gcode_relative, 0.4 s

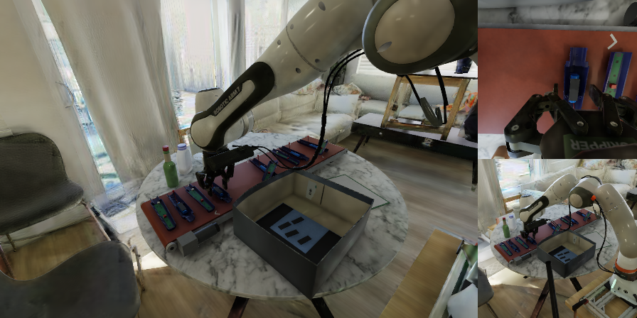R 668 201 60, 0 0 -100, -1 100 0, 59. Camera 118 510 510, 71 -53 -46, -60 -80 -3

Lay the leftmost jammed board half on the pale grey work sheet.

G91 G1 X-4.9 Y-36.2 Z45.3 A0.1 B0.1 C-9.3 S58.6
